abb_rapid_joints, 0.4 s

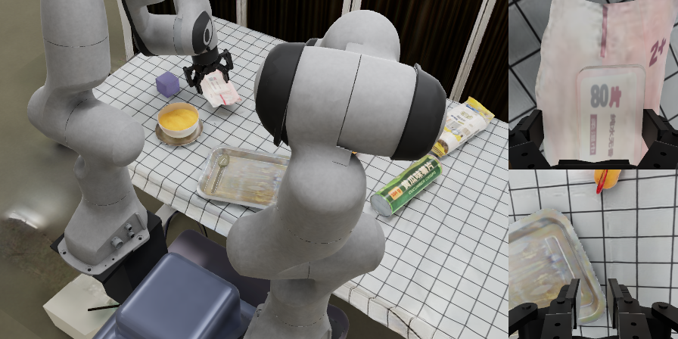R joints 36 -17 -18 -161 16 146 -37, 346 -100 149, -4 24 -97, -6 -97 -24, 22. L joints 4 13 4 -145 -18 163 -81, 483 318 65, 13 -6 -99, 86 -49 14, 72. Camera -443 -448 1085, 54 36 -76, 56 -83 0
T_ROB_R: MoveAbsJ [35.6,-16.8,-18.2,-161.1,15.9,146.4,-36.7], vmax, fine, tool0;
T_ROB_R: g_MoveTo 22.1;
T_ROB_L: MoveAbsJ [3.7,12.5,3.7,-144.5,-18.3,162.8,-80.8], vmax, fine, tool0;
T_ROB_L: g_MoveTo 71.9;

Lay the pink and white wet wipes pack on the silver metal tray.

T_ROB_R: g_MoveTo 22.0;
T_ROB_L: MoveAbsJ [3.2,12.0,3.7,-145.1,-18.0,162.9,-80.7], vmax, fine, tool0;
T_ROB_L: g_MoveTo 58.2;
